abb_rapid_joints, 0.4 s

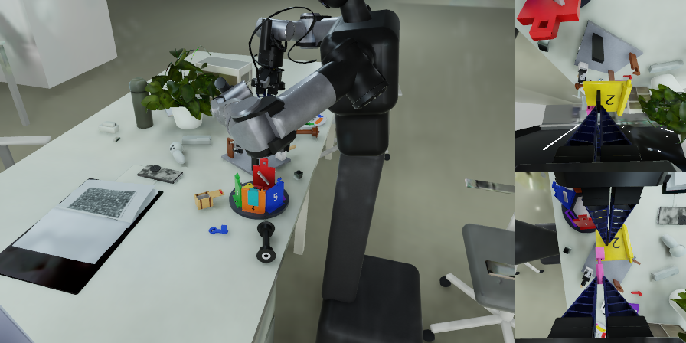R joints -65 -57 45 -125 -82 93 -101, 310 -108 248, 4 23 -97, 100 -2 4, 13. L joints -54 56 -57 -109 96 44 -48, 329 -33 211, 0 -72 -69, 100 -1 1, 7. Camera -52 1177 834, 25 -80 -54, -96 -29 0
T_ROB_R: MoveAbsJ [-65.4,-57.3,45.2,-124.7,-82.1,92.8,-101.3], vmax, fine, tool0;
T_ROB_R: g_MoveTo 13.3;
T_ROB_L: MoveAbsJ [-54.4,55.9,-57.2,-109.0,96.3,43.8,-48.0], vmax, fine, tool0;
T_ROB_L: g_MoveTo 6.9;

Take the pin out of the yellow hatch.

T_ROB_R: MoveAbsJ [-66.3,-59.2,46.3,-125.0,-83.2,91.2,-101.5], vmax, fine, tool0;
T_ROB_R: g_MoveTo 0.0;
T_ROB_L: g_MoveTo 0.0;
